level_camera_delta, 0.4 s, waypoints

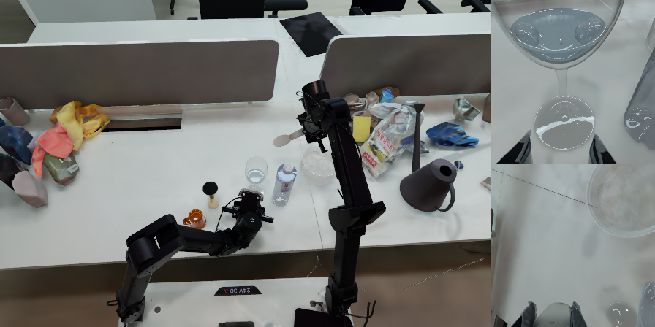R 205 702 588, 4 86 50, 36 46 -81, 21. L 33 909 444, 21 34 92, 97 3 -24, 36. Camera 983, 1 84 55, 100 -1 0

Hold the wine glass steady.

R406427455526448452487 L502499506521495493501
